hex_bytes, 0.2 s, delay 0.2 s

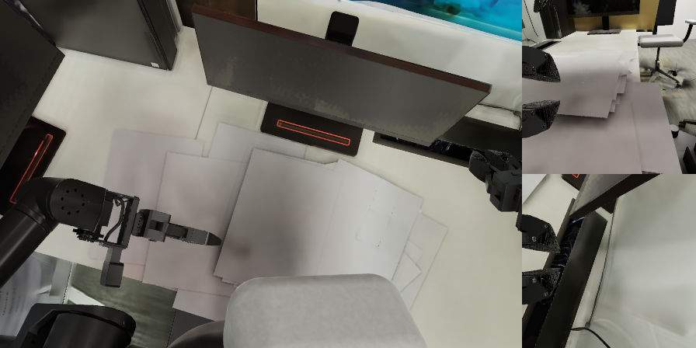R 434 959 247, -7 76 65, 100 0 10, 19. L -99 1060 87, 84 51 -18, -50 86 12, 22. Camera 1129, 0 98 21, 100 0 0

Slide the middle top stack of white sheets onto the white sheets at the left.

800800800800800800C8881184C7E97C4818819C8C
